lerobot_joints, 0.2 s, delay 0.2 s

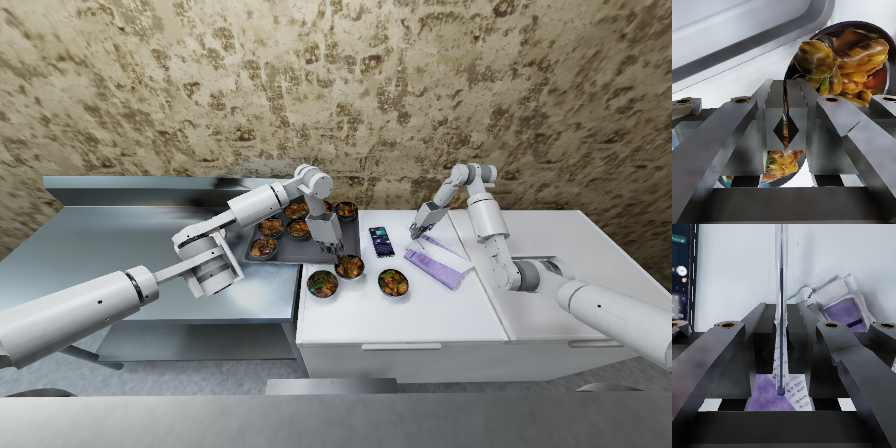R joints 142 -79 -74 -54 6 97 -18, 722 -347 63, 17 6 -98, 32 -95 -1, 7. L joints 21 107 -51 -36 -49 86 -33, 583 -13 95, -10 -24 -97, -37 -89 26, 2. Torso joints 37. Base. Camera 110 -2 783, 68 -1 -73, -1 -100 1
{"right_j1.pos": 141.7, "right_j2.pos": -79.3, "right_j3.pos": -73.8, "right_j4.pos": -54.4, "right_j5.pos": 5.9, "right_j6.pos": 97.1, "right_j7.pos": -17.5, "right_grip.pos": 10, "left_j1.pos": 20.5, "left_j2.pos": 106.8, "left_j3.pos": -51.3, "left_j4.pos": -36.2, "left_j5.pos": -48.8, "left_j6.pos": 86.3, "left_j7.pos": -33.0, "left_grip.pos": 3, "t1.pos": 37.5, "forward.pos": 0.0, "left.pos": 0.0, "turn_left.pos": 0.0}

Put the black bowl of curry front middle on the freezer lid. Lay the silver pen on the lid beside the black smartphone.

{"right_j1.pos": 150.1, "right_j2.pos": -84.3, "right_j3.pos": -73.9, "right_j4.pos": -39.6, "right_j5.pos": -1.4, "right_j6.pos": 88.0, "right_j7.pos": -2.8, "right_grip.pos": 0, "left_j1.pos": 19.1, "left_j2.pos": 111.7, "left_j3.pos": -49.5, "left_j4.pos": -31.5, "left_j5.pos": -50.3, "left_j6.pos": 85.1, "left_j7.pos": -25.2, "left_grip.pos": 0, "t1.pos": 37.5, "forward.pos": 0.0, "left.pos": 0.0, "turn_left.pos": 0.0}
